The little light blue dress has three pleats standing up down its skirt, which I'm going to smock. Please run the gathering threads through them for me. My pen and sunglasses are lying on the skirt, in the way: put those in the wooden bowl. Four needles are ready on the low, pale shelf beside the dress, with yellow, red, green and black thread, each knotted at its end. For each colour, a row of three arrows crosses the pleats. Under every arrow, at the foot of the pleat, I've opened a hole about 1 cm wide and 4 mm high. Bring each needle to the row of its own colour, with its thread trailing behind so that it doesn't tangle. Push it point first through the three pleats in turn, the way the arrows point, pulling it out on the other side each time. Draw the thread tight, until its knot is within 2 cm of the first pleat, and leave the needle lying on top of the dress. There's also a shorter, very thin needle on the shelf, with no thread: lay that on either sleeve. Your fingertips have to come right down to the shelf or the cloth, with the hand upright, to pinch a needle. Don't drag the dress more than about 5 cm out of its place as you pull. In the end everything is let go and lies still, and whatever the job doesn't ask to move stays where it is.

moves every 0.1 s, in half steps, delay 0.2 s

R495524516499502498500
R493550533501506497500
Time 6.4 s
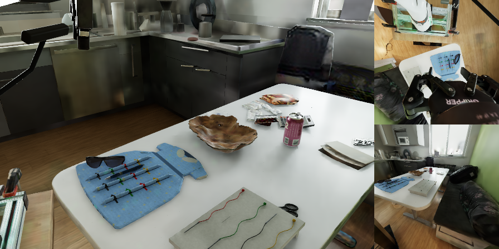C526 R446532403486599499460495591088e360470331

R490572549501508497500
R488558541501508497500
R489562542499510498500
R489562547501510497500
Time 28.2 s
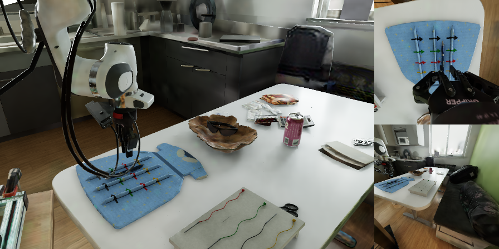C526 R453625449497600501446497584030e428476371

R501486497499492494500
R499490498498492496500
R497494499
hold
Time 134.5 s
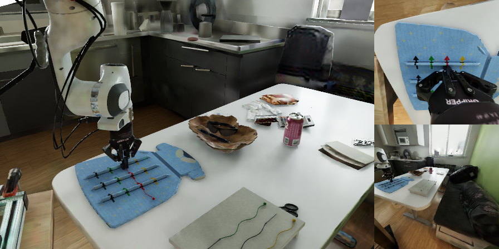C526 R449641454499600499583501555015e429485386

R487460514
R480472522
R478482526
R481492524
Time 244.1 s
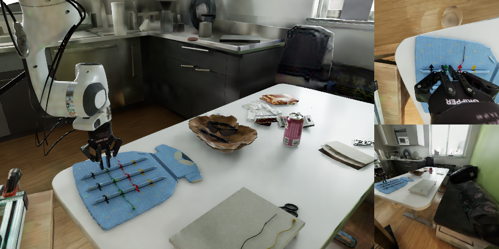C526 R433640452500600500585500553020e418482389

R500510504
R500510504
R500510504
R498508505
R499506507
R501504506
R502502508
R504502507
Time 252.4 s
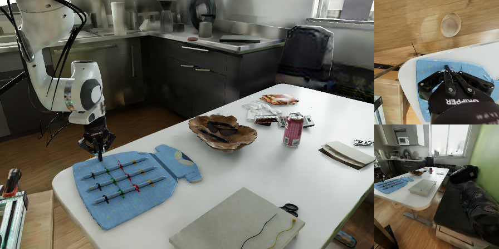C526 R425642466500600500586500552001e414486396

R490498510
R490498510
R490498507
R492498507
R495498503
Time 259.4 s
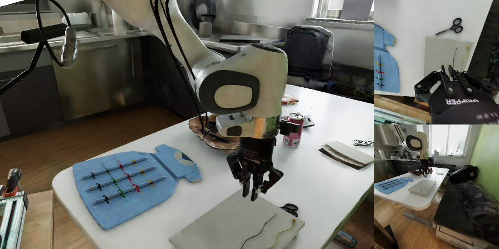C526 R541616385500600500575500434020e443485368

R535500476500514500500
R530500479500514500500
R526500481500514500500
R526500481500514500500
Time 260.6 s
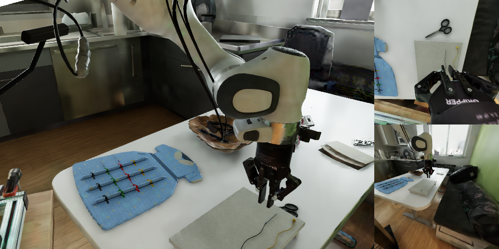C526 R549617380500600500570500428020e448489368

R506500494
hold
hold
R497500504
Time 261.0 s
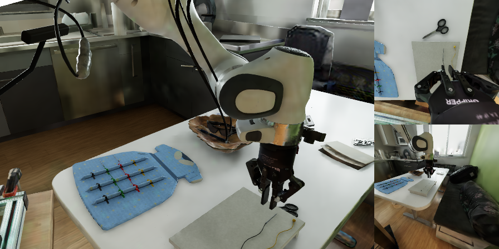C526 R550616379500600500567500426020e448489367

hold
hold
hold
hold
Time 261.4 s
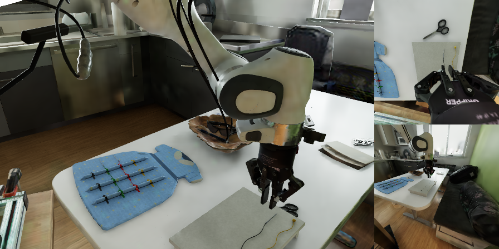C526 R550617380500600500567501425020e448490367

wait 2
R500522500
R503540501
R504554503
R508546502
R514542504
R516536505
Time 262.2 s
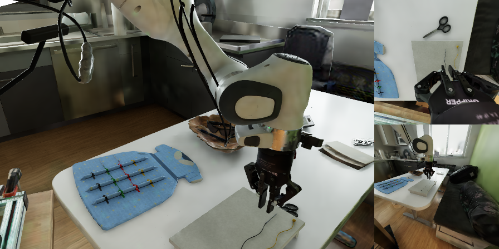C526 R549621380498600500567501426020e450491367

R516532505
R516528505
R515522503
R514520504
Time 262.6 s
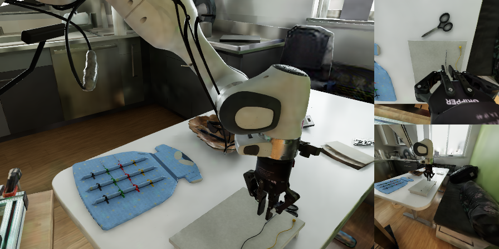C526 R549626380498600499567501426020e452494368

R514520504
R512522505
R512524505
R512520505
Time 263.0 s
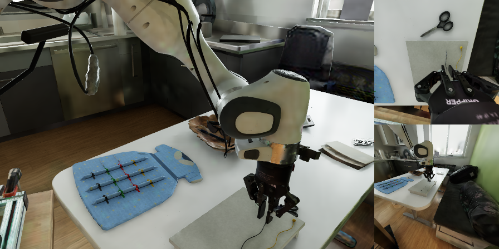C526 R549628379498600499567501426020e453495369

R512514505
R513508507
R513506507
R510504506
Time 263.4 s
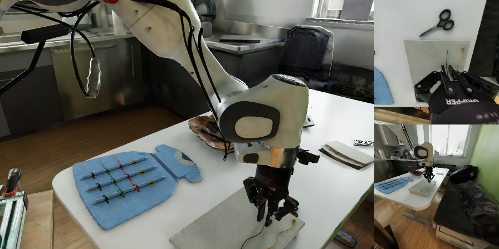C526 R549630379498600498567500426020e454497369

R506504503
R504504503
R501502502
hold
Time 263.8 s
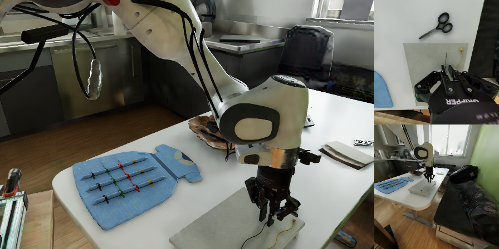C526 R551631380499600500566500425020e454497369

hold
R498502501
R498504501
R497506499
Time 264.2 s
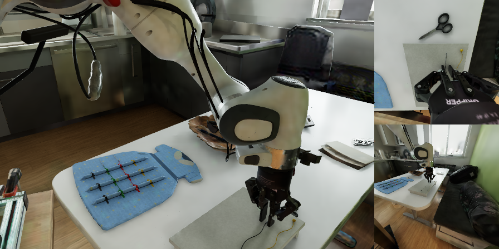C526 R551631380500600500567500425020e454497369

R499508498
R499506498
R500504500
hold
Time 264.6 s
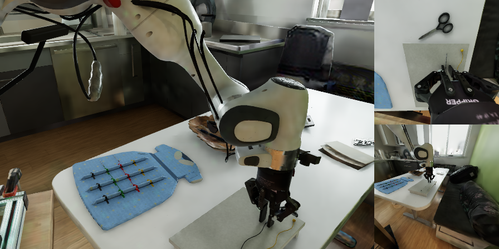C526 R551632380500600500567500426020e454498369

hold
hold
R500502500
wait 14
R500502500500500500493
R500502500500500500493
R499502498500500500495
R498502496
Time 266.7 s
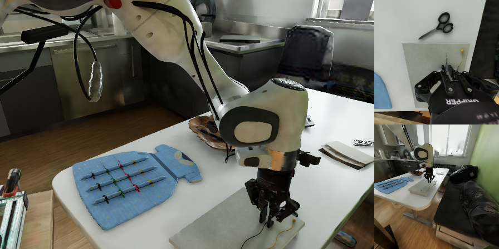C526 R551632380500600500567500426016e455498369

R498502496
R498502496
hold
R498502496
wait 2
R498502496500500500494
R498502496500500500494
R498502496500500500495
hold
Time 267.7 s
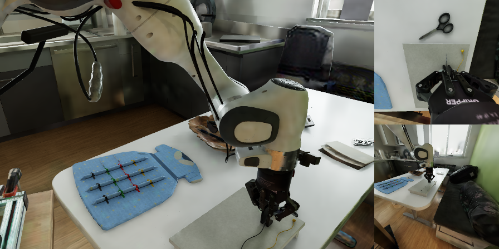C526 R551632381500600500567500426010e455498369

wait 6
R498502496500500500493
R498502496500500500493
R498502496500500500494
R496496500
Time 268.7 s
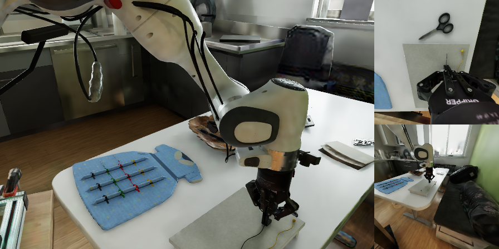C526 R551632380500600500567500426004e455498369

R496496500
R496496500
R496496500
R496496500
R496496500
R496496500
R496468500
R495440498
R491398496498490501499
R485360492498480501499
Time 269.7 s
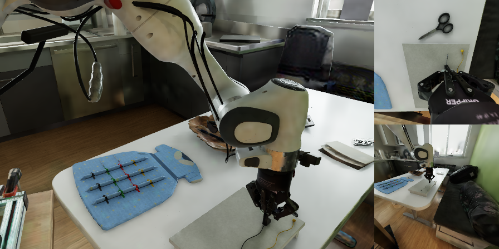C526 R551632380500600500567500426002e454497369

R474330487497468504499
R469360485497474504499
R460358481497470504499
R453358476496464505499
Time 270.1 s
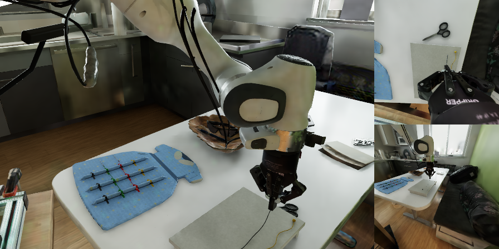C526 R553617381501600501574500432002e450492367

R449346473495458503499
R424348473495454503499
R396354472495454503499
R403398477496466505499
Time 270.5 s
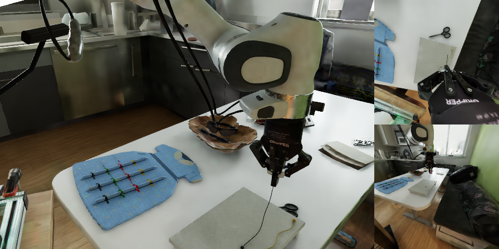C526 R551599379501600502585500447002e442483363

R392436481496470505499
R385468485495472503499
R374484486495470503499
R398486489496476500499
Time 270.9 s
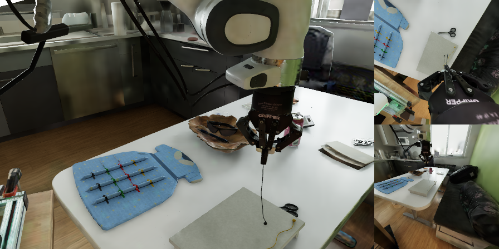C526 R542585377500600502593500463002e431474358

R398484489497476499499
R396484488496474497499
R384486488496470497499
R404486491498476496499
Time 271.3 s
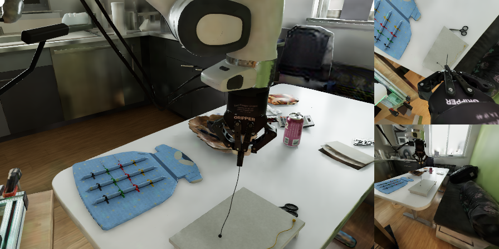C526 R529586376498600501597502475002e423469355

R399486491498476496499
R396486488498474496499
R387488489498470496499
R406486490498476496499
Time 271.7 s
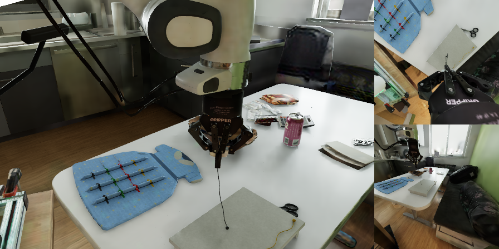C526 R517587375498600501599502487002e414466351

R404486491498474496499
R398488489498472496499
R390492490498470496499
R408490491498476496499
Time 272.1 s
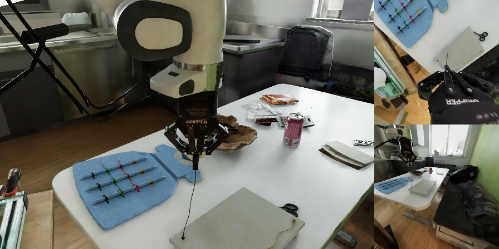C526 R505587375498600501600502500001e405463347

R404490491500476496499
R399490491500472496499
R391494491500470496499
R409492492500476496499
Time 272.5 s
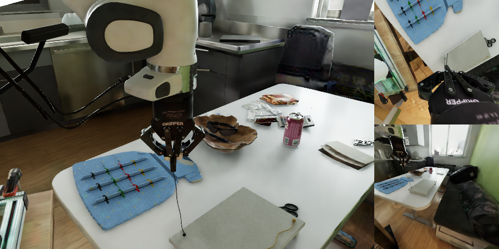C526 R494588374498600500599502512001e395462343

R408502498500476496499
R406512503500474496499
R399522507500472496499
R421516505500478496499
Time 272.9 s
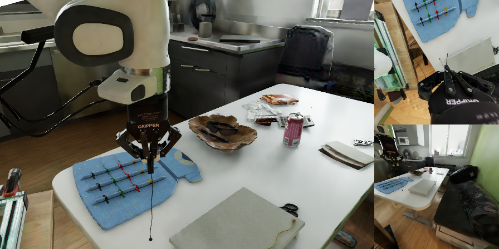C526 R482589374498600500597502524001e386463338

R430528513500482496499
R438540520500484496499
R436556528498486496499
R449546523498488496499
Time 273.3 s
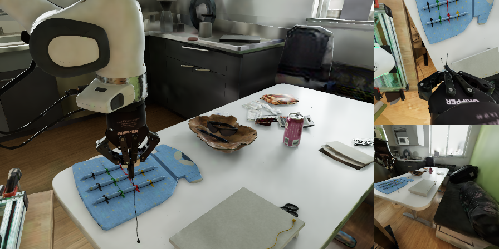C526 R472593375498600501594501533001e380464335

R455554527499490498499
R464562533499492498499
R463576541498492501499
R468562533
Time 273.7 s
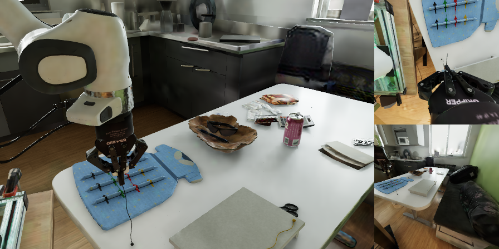C526 R465601379500600501592500540001e382463336

R468568538497496504499
R468570542499496503499
R464580547498494501499
R467564536
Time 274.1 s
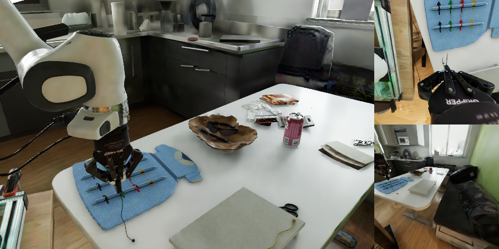C526 R462610384501600500589499545001e391462342

R467568536497496504499
R467572541499496503499
R469576547499496503499
R475564538
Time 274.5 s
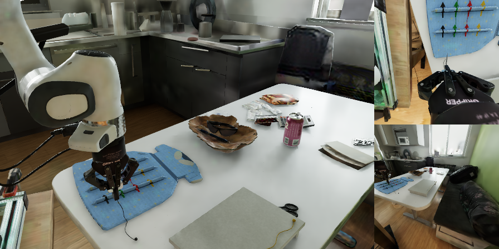C526 R458620389501600500587499549001e401463351

R480560534497494504499
R485552531
R487546530
R488540527498496501499
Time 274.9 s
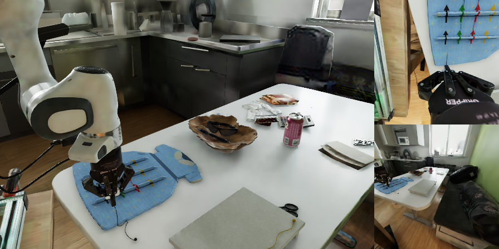C526 R454629394500600500586500550001e410466361

R489532522
R490524519
R490520519
R490516519
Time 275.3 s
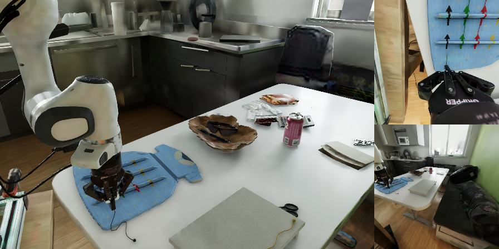C526 R452635397500600500585500552001e416470368

R490514519
R490514519
R491512516
R492508514
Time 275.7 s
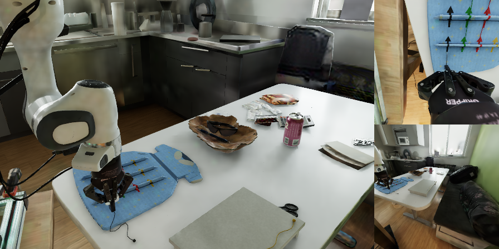C526 R452638399500600500585501553001e418472371

R494504510
R494500510
R495498507
R495498507
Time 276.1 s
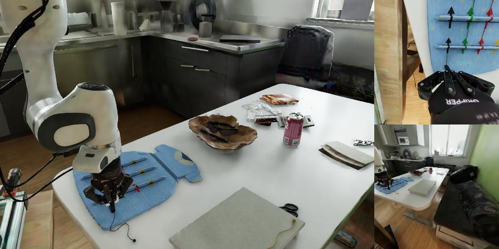C526 R451640400499600499584501554001e420473373

R497498504
hold
hold
R503498496
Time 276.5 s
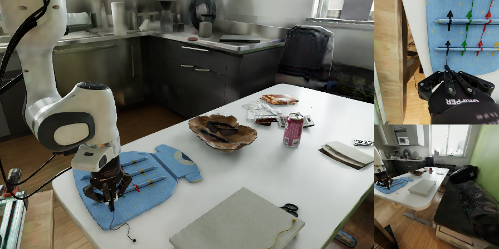C526 R450640401500600500585501552001e419473374

R503498496
hold
hold
hold
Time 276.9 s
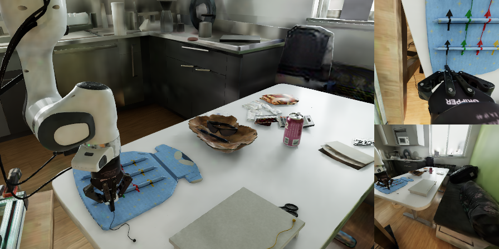C526 R451640401500600499586501552001e419473374

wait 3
R498504501
R499510503
R498510505
R500512504
R499516503
R499516503
R499514503
R499512503
R499510503
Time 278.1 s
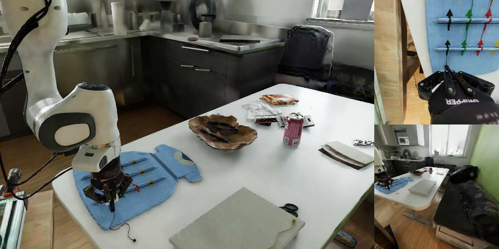C526 R451640401499600499585501552001e420473374

R499510503
R499510503
R499508503
R500506504
R499504503
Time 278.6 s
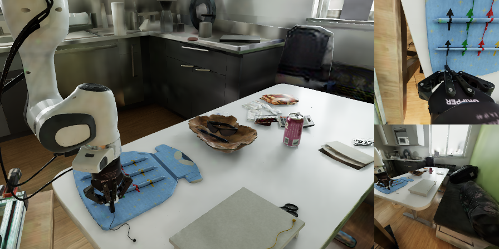C526 R450641401499600499585501552001e420474375

hold
hold
hold
hold
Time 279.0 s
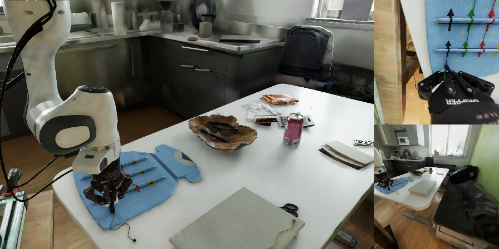C526 R450642402500600499585501553001e421475376

hold
hold
hold
R497498504
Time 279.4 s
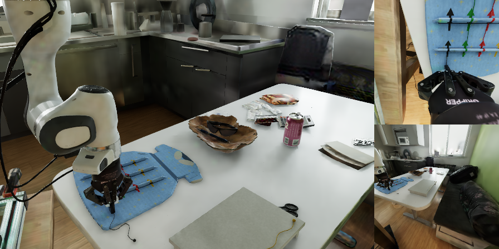C526 R450642401500600499585501552001e421475376

R493498508
R490498515
R486498524
R481498528
R479500532
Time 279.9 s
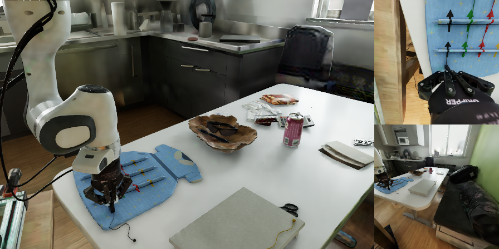C526 R450642402500600500585501552001e421475376

R480500529
R481500524
R485502519
R489502517
